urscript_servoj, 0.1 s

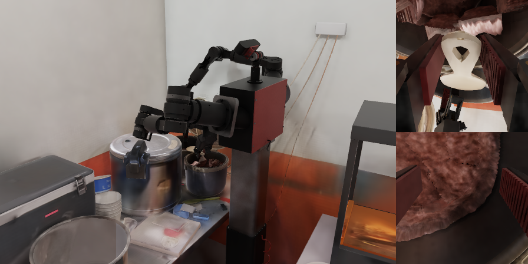R joints 7 69 113 60 -44 35 5, 566 -323 173, 16 -25 -96, 56 -77 30, 67. L joints 6 94 10 -104 -27 78 58, 301 -117 239, 50 -44 -75, 48 86 -18, 32. Camera -763 1386 1045, 55 -76 -34, -81 -59 0
servoj([0.1199, 1.2127, 1.9696, 1.0386, -0.7665, 0.6148, 0.0877]) # right
rq_move(55) # right
servoj([0.1074, 1.6335, 0.1746, -1.8160, -0.4727, 1.3578, 1.0093]) # left
rq_move(161) # left

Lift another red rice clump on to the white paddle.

servoj([0.1263, 1.2099, 1.9642, 1.0572, -0.7777, 0.5945, 0.0763]) # right
rq_move(53) # right
servoj([0.1135, 1.6135, 0.1934, -1.8163, -0.4391, 1.3370, 1.0180]) # left
rq_move(255) # left
